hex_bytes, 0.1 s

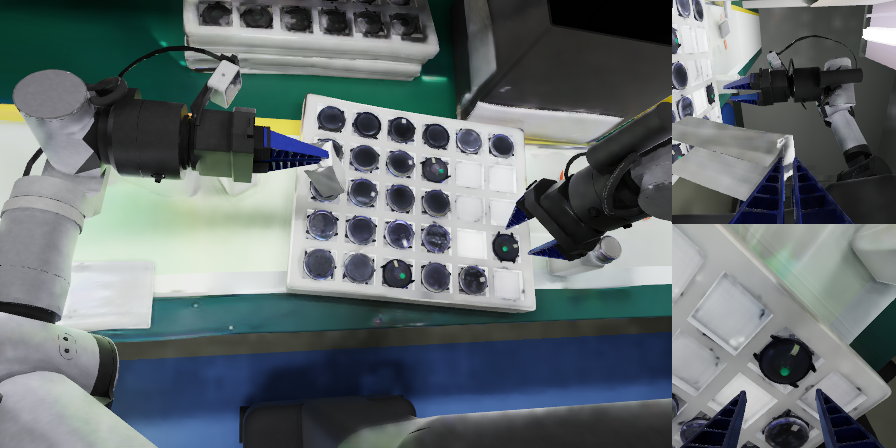R 437 635 186, 1 100 0, 66 0 -75, 52. L 78 491 235, 100 0 5, 0 -100 0, 8. Camera 739, 19 94 28, 98 -19 0

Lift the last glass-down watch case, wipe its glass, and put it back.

7FA81A7FC8008008007E9800800800800800800FFF
